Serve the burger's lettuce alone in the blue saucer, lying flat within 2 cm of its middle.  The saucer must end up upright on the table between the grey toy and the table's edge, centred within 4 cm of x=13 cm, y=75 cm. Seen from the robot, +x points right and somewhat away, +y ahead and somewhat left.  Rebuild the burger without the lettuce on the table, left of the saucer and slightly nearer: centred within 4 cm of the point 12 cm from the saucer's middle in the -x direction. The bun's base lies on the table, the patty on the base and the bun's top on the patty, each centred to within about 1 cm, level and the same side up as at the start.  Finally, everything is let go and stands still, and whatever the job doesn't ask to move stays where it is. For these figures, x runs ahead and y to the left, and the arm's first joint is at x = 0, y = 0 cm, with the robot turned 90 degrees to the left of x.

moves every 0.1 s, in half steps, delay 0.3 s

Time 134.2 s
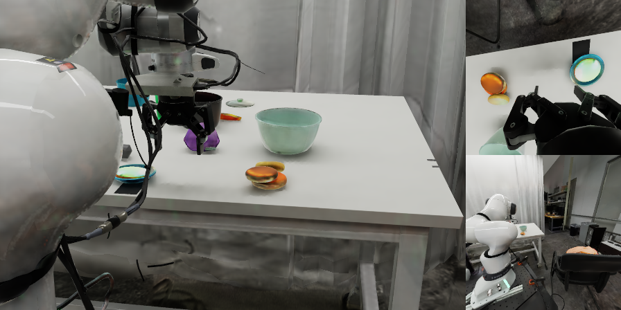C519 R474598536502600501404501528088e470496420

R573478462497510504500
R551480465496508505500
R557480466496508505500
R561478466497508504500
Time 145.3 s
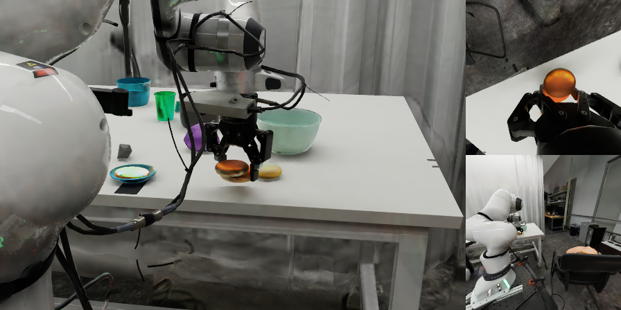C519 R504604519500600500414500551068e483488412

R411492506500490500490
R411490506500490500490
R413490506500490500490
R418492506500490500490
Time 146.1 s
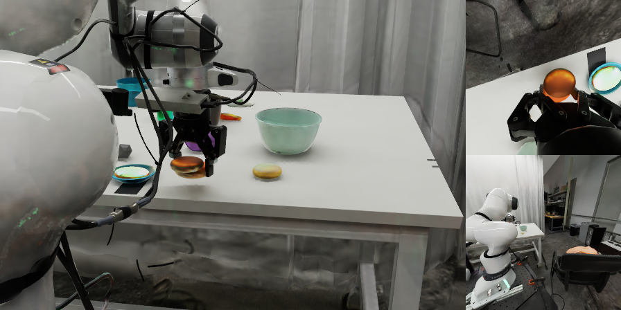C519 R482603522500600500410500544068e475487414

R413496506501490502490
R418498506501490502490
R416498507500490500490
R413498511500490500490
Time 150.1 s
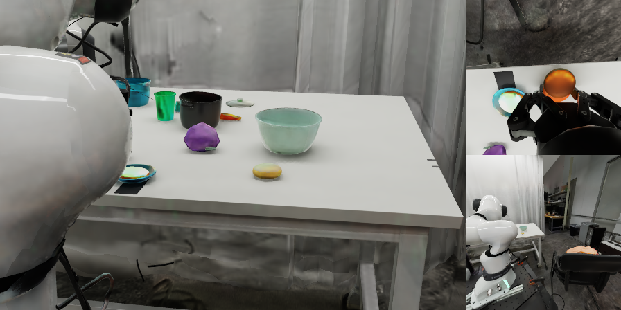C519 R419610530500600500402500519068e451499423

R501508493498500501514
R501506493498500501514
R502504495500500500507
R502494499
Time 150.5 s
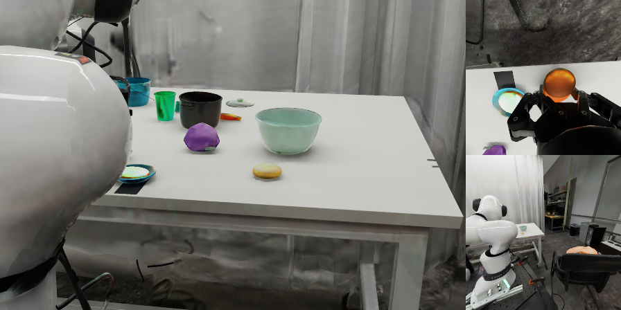C519 R419610529500600500402500519071e451499423

R501494497
R501496497
R501496497
R501496497
R501496497
R501496497
R498484487
R496472475
R493460465
R492450459
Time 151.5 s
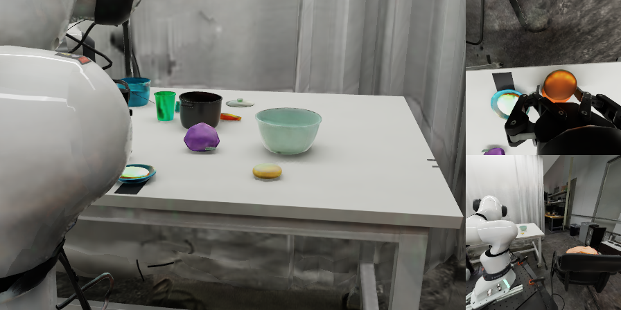C519 R419611529500600500402500519081e451499423

R498458465
R501470472
R503484480
R504492487
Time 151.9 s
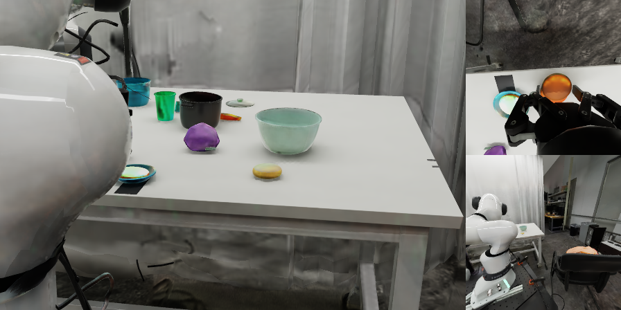C519 R417608527500600500402500519081e451496422

R503496489
R503494492
R502492495
R501492497
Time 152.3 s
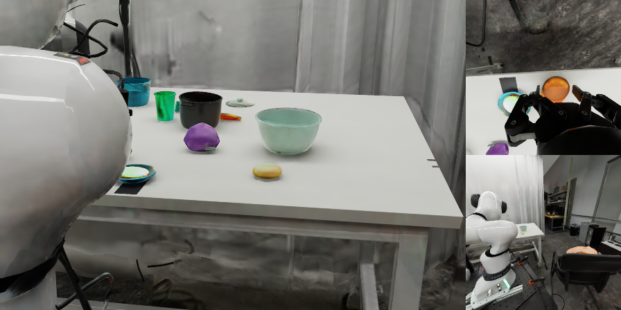C519 R418606524500600500402500519081e452492420

R499494498
hold
hold
hold
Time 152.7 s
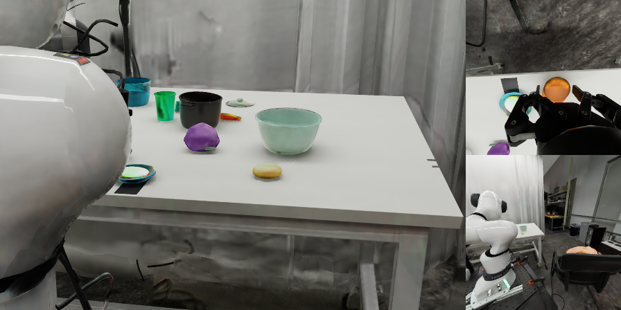C519 R418605524501600500402501519081e452491420

hold
hold
R498502501499500503460
R498502501499500503460
R498502501499500503460
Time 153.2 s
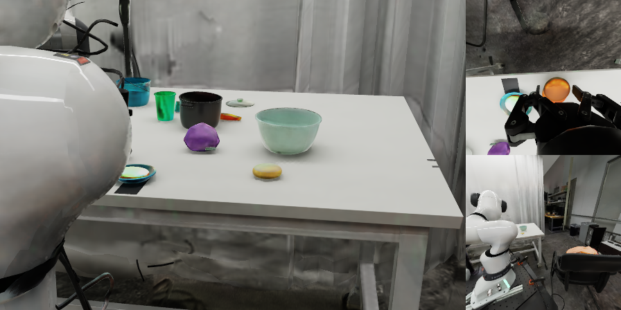C519 R418605523501600500402501519081e452491420

R499502503500498500460
R499502503500498500460
R499502503500498500460
R499502503500498500460
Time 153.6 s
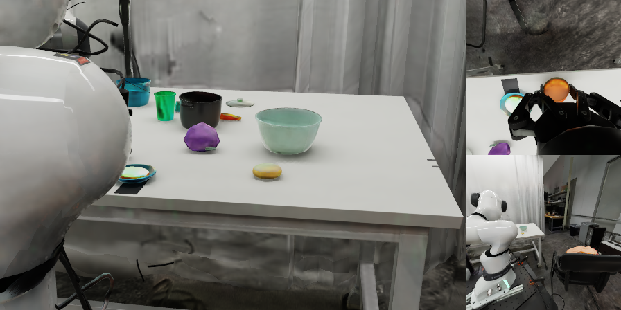C519 R418604523500600500402500520065e452490419

hold
hold
hold
hold
R501496511
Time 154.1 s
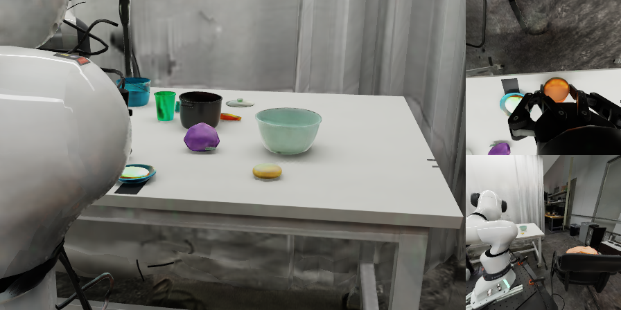C519 R418604523500600500402500520065e452490419

R503488519
R503490523
R505492527
R506498524
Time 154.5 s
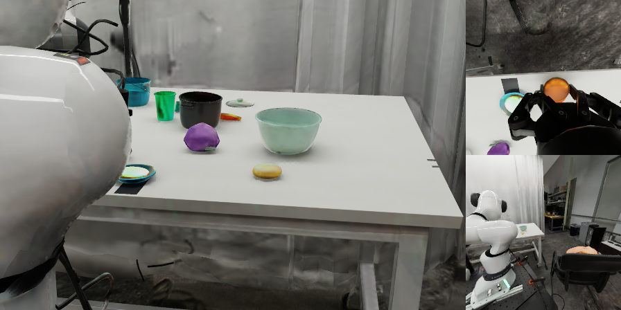C519 R418604524500600500402500519065e452491420

R506502520
R503504514
R501502511
R501500506
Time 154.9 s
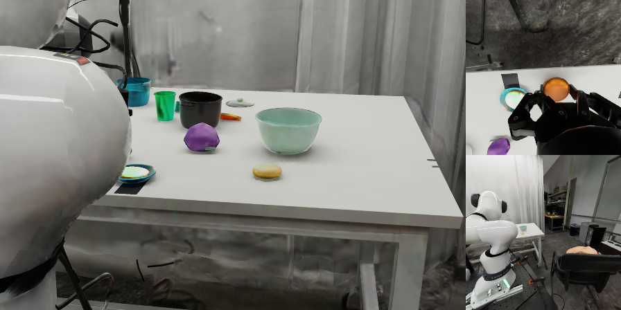C519 R419603527500600501402499519065e452492420

R500498504
hold
hold
hold
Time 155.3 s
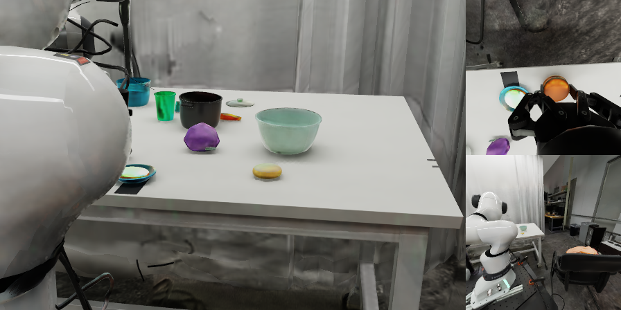C519 R419604528499600501402499519065e452493421

hold
hold
hold
hold
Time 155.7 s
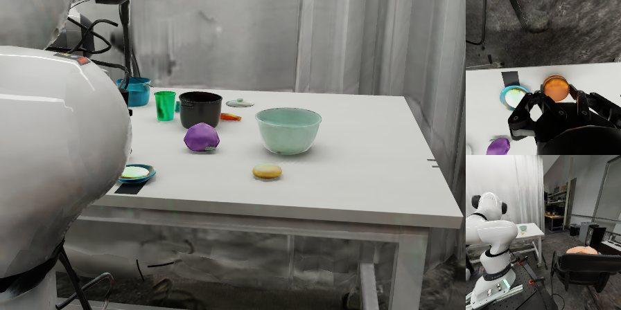C519 R419603528500600500402500519065e452494421

hold
hold
hold
R503504501
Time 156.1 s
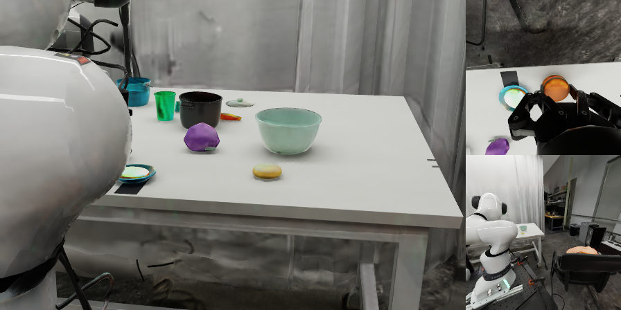C519 R419603528500600500402500519065e452495421

R501510502
R501510502
R499508503
R499504503500500500517
R499502503500500500517
R499502503500500500517
R499502503500500500510
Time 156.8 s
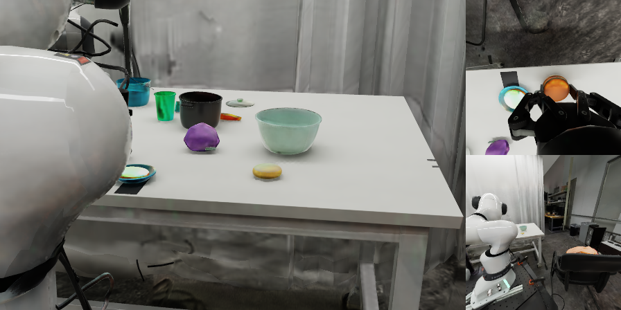C519 R419604528500600499402500519065e452495422

hold
hold
hold
hold
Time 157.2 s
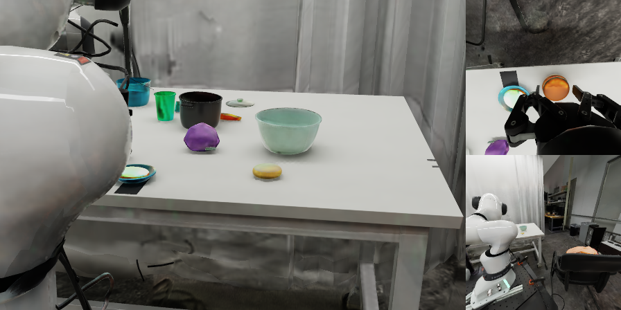C519 R419604528500600500402500519082e451496422

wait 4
R502470499
R502442499
R528430501502502499500
R554428499502504499500
R573438498502506499500
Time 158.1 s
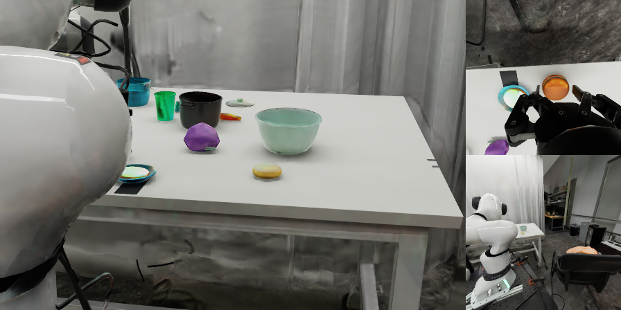C519 R419604529500600499402500519082e451495422

R592460495502508499500
R600480493502510499500
R603494490502510499500
R578500485502508499500
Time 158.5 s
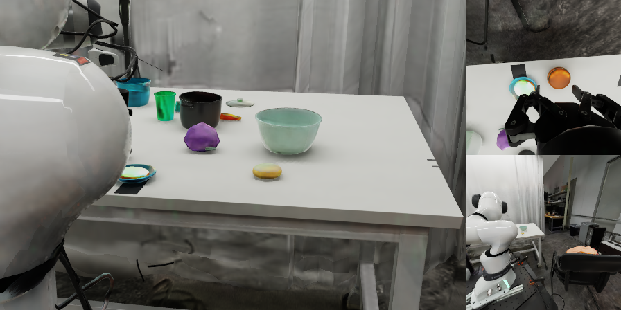C519 R425595532500600501402500521082e453492420

R574500487502508499500
R576498490504508500500
R585496495506508499500
R573494494506506499500
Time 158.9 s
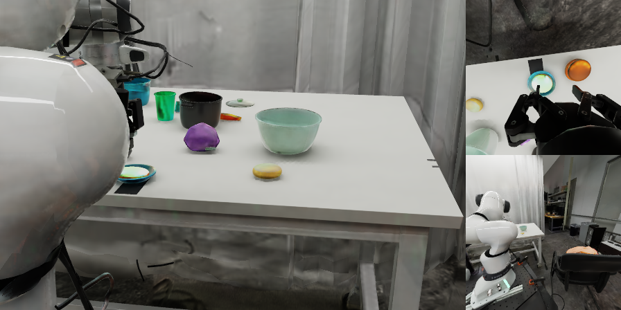C519 R440594533501600501404501526082e459491420

R575496493504508500500
R578496494505508502500
R586496496507508501500
R572496496507506501500
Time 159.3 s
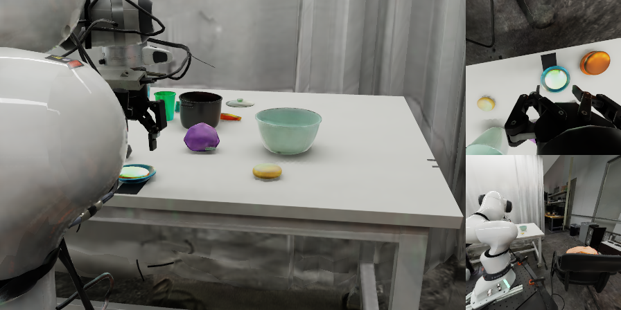C519 R452595534502600502405502530082e463491419

R575496497506508499500
R576498499506508499500
R584498502506508499500
R570498505507506501500
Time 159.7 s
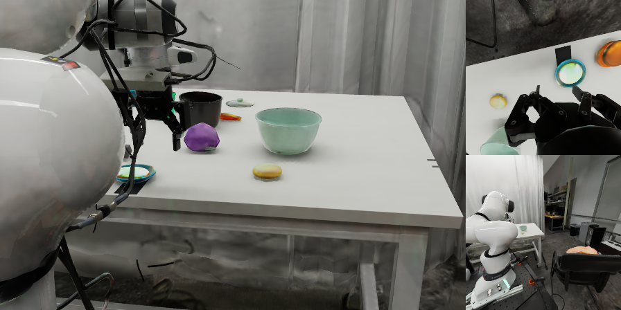C519 R464595534503600503406501535082e467492419

R573498507507508501500
R578500512507508501500
R587502516507510501500
R571504515507508501500
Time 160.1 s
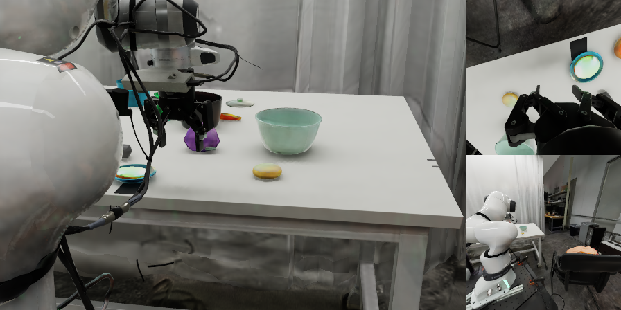C519 R476595534504600503408502538082e470492418

R574508518508508503500
R577510519507508501500
R587510520507510501500
R573510519505508502500
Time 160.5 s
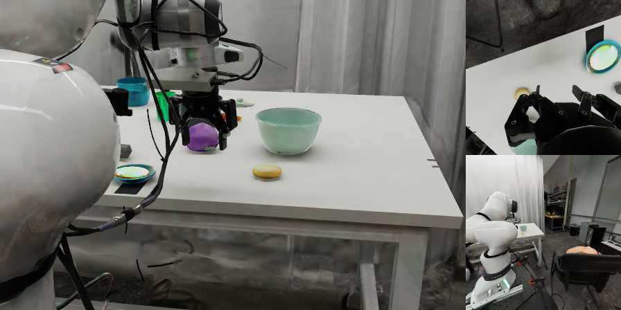C519 R488594535505600505409502542082e474493418

R576510517505508502500
R575508515505508502500
R575506515505508502500
R569506512504508503500
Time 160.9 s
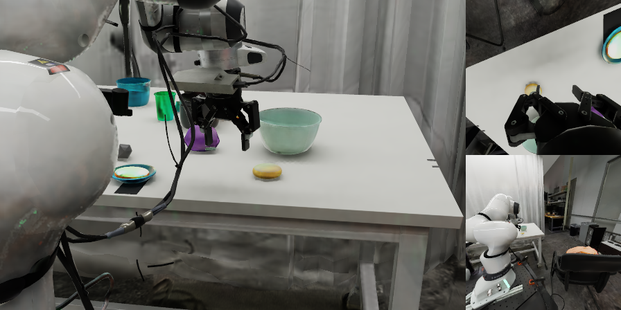C519 R500595537506600507411502546082e477497418

R555506510503506501500
R545506508
R536506509501504502500
R533506508
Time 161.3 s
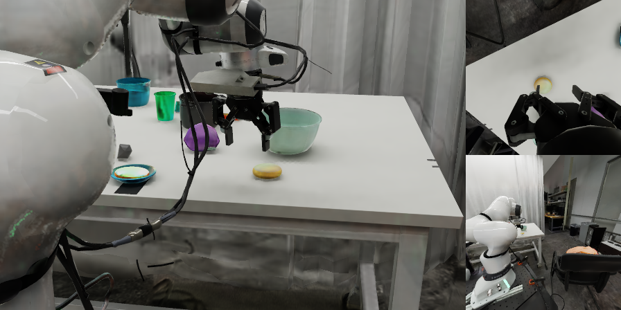C519 R510595538506599508413501549082e480501419

R530504507503504501500
R530506507
R531506504
R530504502501504502500
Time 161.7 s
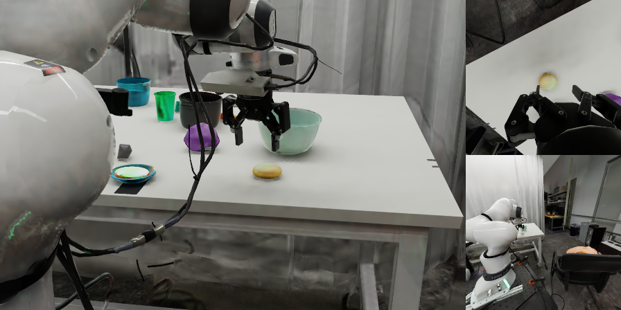C519 R515596539506599508414501551082e482504420

R529504503
R523504502
R517504502
R513506500
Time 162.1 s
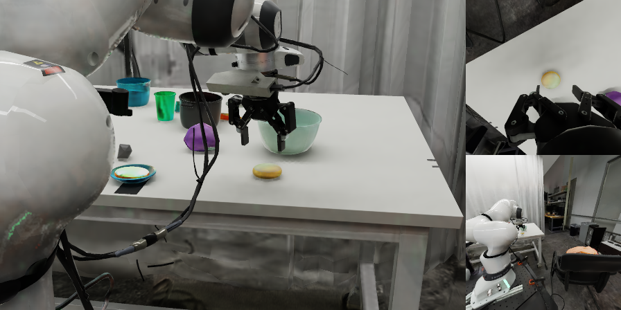C519 R517596539507599509414501551082e482507420

R511504499
R511504499
R511504499
R509504500
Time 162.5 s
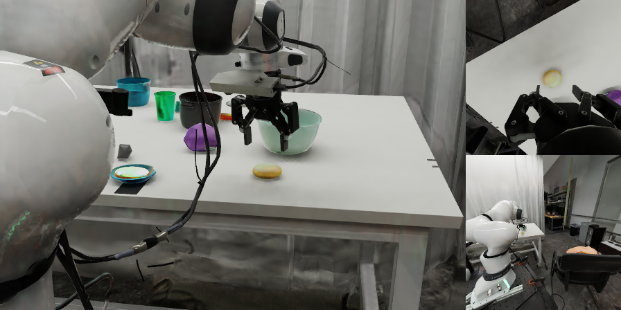C519 R519596540507599509415501552082e483509420

R506502499
Re499494498
hold
hold
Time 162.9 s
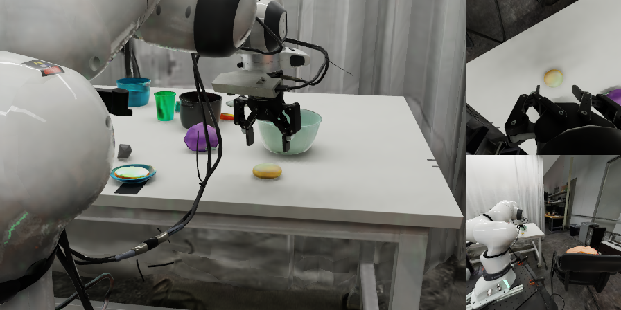C519 R520596540507599509415501552082e483509420

hold
hold
hold
hold
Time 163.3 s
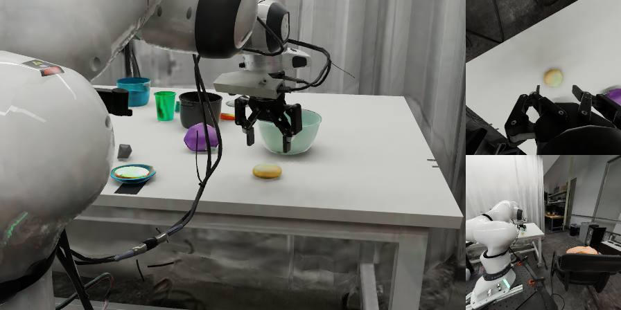C519 R520596540505599509415499553082e483510420

hold
hold
hold
hold
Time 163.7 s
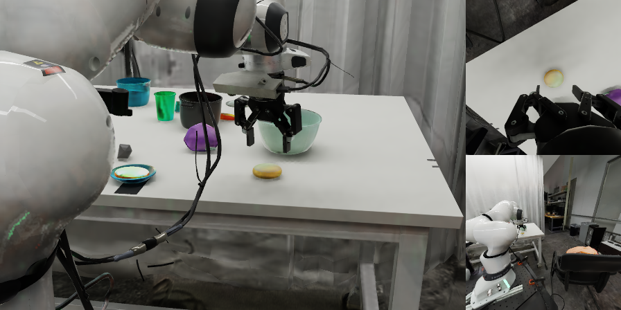C519 R520597540506599509415500552082e483510421

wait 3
R497520499
R495536498
R493548499
R494554501
R495552503
R496544505
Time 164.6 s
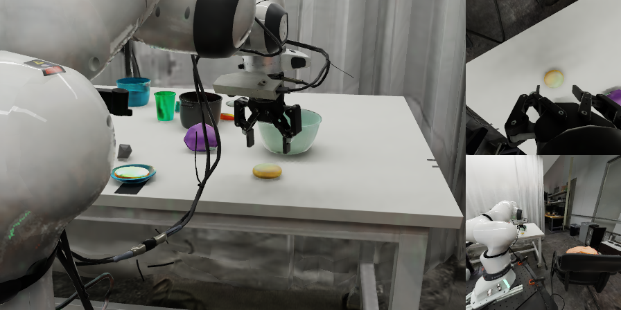C519 R520598539506599508415500552082e483510421

R498536505
R498530505
R499528507
R499528507
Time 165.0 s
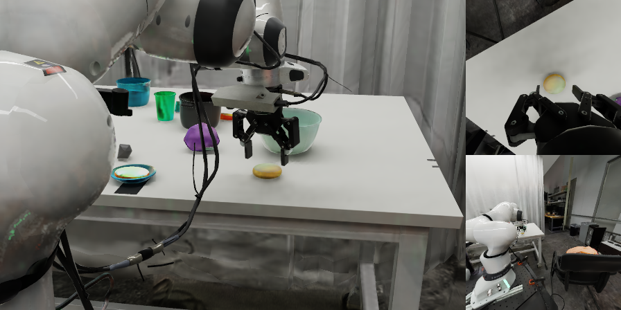C519 R519603539505600508415500552082e483512421

R501528506
R501524506
R502518508
R502514508
